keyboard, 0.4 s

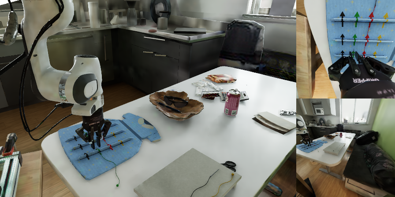R -201 539 705, -1 100 -1, 82 2 57, 20. Camera 572, 0 44 90, 100 0 0

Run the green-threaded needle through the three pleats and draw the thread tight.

> f1 x1
